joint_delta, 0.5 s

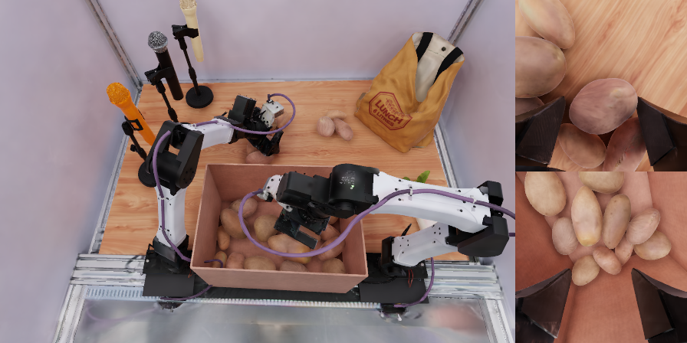R joints 80 77 79 -74 5 13, 54 -62 211, 15 30 -94, 91 -41 2, 80. L joints -26 118 74 -5 25 17, 416 39 34, 36 -63 -68, -81 -58 11, 91. Camera -200 15 947, 48 6 -88, 3 -100 -5

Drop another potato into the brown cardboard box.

R500500500500500500499 L496505492509493498499
